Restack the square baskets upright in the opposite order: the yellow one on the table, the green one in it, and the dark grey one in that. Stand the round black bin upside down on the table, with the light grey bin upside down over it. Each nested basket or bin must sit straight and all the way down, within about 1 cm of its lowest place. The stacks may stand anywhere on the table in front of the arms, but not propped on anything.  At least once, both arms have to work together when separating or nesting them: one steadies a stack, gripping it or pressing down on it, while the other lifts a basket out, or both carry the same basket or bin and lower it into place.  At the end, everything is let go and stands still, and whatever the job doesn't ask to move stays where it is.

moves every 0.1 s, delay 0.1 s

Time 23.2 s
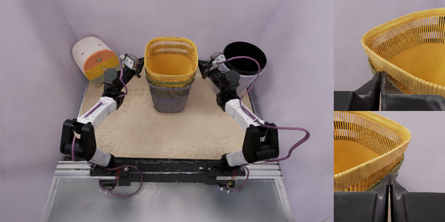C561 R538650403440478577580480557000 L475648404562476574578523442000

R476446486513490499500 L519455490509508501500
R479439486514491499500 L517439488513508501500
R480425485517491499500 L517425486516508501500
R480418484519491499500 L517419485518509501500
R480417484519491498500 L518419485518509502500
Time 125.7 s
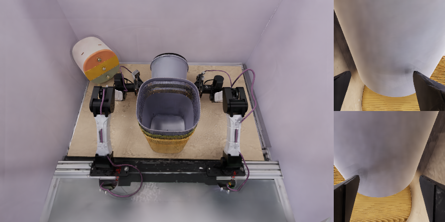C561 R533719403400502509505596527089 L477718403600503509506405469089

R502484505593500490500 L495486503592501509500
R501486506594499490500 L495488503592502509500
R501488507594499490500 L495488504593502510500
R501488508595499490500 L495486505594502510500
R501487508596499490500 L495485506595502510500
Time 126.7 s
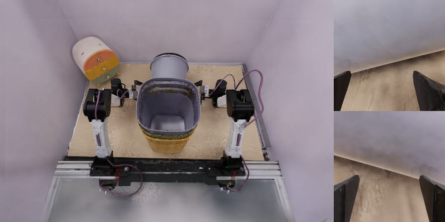C561 R534719402401504510505434575089 L474719404599505511504571430089

R496481504577499492500 L501483502571502507500
R496485502553499495500 L502490499545502504500
R494492498529499498500 L504496494523502502500
R492498495514499499500 L506501491510502500500
R489501492506498500500 L509502488504503499500
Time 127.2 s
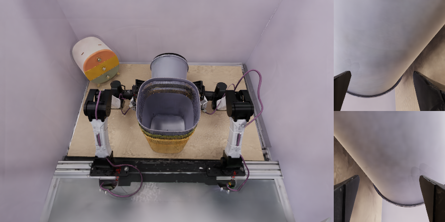C561 R534714403401504510498402519089 L475714406599504511498599484089

R486502490502497501500 L511503487501504499500
R483502489500496501500 L514503485498505499500
R481503488497495501500 L517502484497506499500
R477502484496494501500 L522501481496507499500
R473502480494492500500 L525501478495509499500
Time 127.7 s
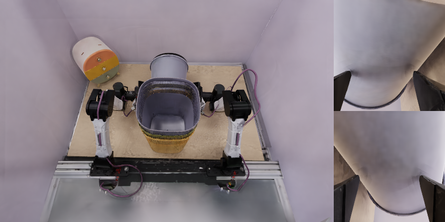C561 R530713401400502507499401513089 L479713403600502508499599488089

R469501471492490500500 L529500469493511500500
R464500463491488500500 L533499460492513500500
R463494458486487500500 L534494455487514500500
R462488454482485500500 L534489451483515500500
R463481461476484500500 L534481458476516500500
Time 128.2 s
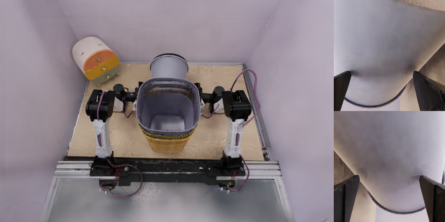C561 R529713398401502511500402518089 L480713401599502511499599484089

R464474469473484500500 L534472466472517499500
R465468479469484500500 L533465476469517499500
R465465486466485501500 L534461483467517498500
R465462495464485501500 L534458490467517498500
R465462498464485501500 L535457493466517498500
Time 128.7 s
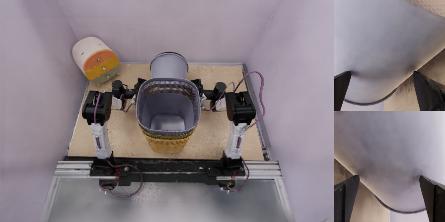C561 R529705401401502511503410544089 L479706404599503513503589455089

R464461500464485501500 L535455495467517498500
R464461501464485501500 L535454496467517498500
R464461503464486502500 L535455498468517497500
R463463505464486502500 L536457500468517497500
R463468508464487502500 L536463504467516498500
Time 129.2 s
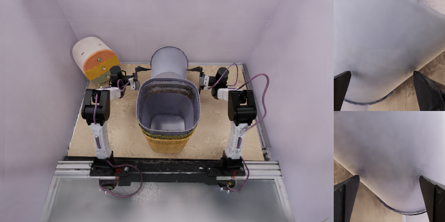C561 R530691413400500509506430571089 L479693415599501510507570429089

R462475511463488501500 L535469508466514499500
R462478514462489500500 L535471511465512499500
R462478516463490500500 L534471514466510499500
R462481515462491500500 L534474513465509500500
R462485513462491500500 L534477512465509500500
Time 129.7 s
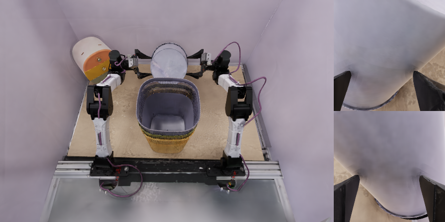C561 R530681428400500507506457590089 L480684428600500506506542410089

R462492502469491500500 L535483500472509500500
R461494495469492500500 L534486494472509500500
R461495489467492500500 L534488489469508500500
R461495484463492500500 L534486484466508500500
R461496478460491500500 L533487478464508501500
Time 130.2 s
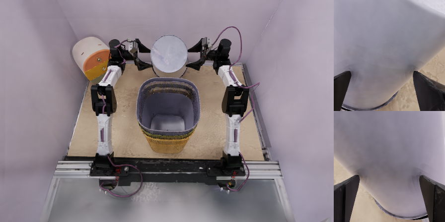C561 R531676435400500507507481598089 L480679436600500506506518402089

R460498471459491500500 L533489471462508501500
R460497468459491500500 L534490468463508501500
R460497467463491500500 L534492468466508500500
R461494467467491500500 L534490468470508500500
R460492468473491500500 L533488469476508500500
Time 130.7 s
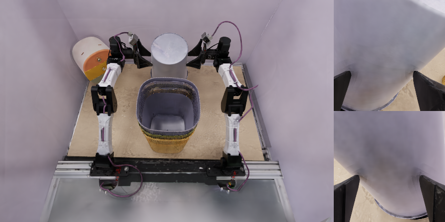C561 R531678433400501507507522597089 L480679432600502505506478403089

R460490467476491500500 L533487468478509500500
R460489466477490500500 L533485468480508500500
R460487468482490501500 L534481469485508500500
R460484468486490501500 L533479470489508500500
R460482469488490501500 L533476471491508499500
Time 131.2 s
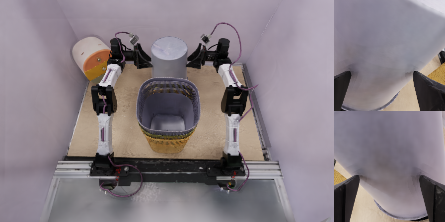C561 R531681431400502508508543590089 L480682430600503505506457410089

R460479469491490500500 L533475471493508499500
R460477470493490500500 L534474471495509499500
R460477470493490500500 L534474472496509500500
R460476471495490500500 L534474473497509500500
R460475472496491501500 L534474473497509500500
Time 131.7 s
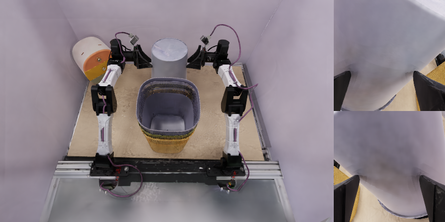C561 R531682430400502507507547588089 L480683429600503505506453412089

R460474472497491501500 L534472474498509499500
R460474473497491501500 L534471474498509499500
R460474473497490500500 L534471474499509499500
R460474473498490500500 L534472474499509499500
R460474473498490500500 L534473474500509499500
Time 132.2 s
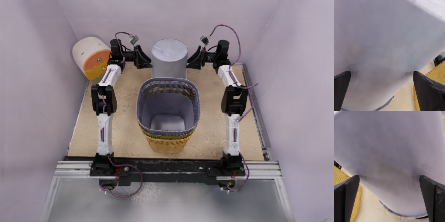C561 R531682430400502507507549587089 L480683429600502505506452413089

R460475474499490501500 L534473474500509500500
R460475474499490501500 L534474474500509500500
R460475474499491501500 L534474475501509500500
R460476474500490501500 L534473475501508499500
R460477474500490500500 L534473476501508499500
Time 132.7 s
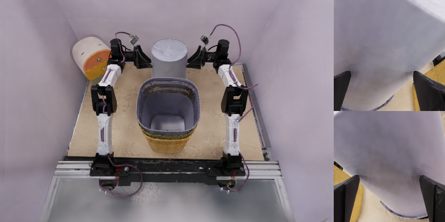C561 R531682430400502507507550586089 L480683429600503505506451413089

R460476474500490500500 L534473475501508499500
R460476474500490500500 L534473475501508499500
R460476474500491501500 L534473475501508499500
R460476474501491501500 L534473475501508500500
R460476475501491501500 L534473476501508500500
